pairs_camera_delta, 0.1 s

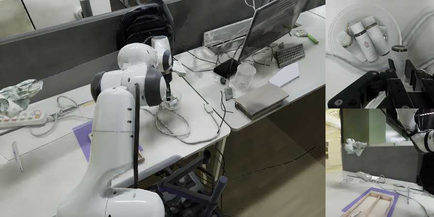R 30 -61 1228, 14 77 62, 15 61 -78, 22. Camera 981, 0 -67 -75

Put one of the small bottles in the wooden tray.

position x=-35 y=+40 z=-46 rotation rx=+2.1 ry=+6.1 rz=+8.0 grip=-21
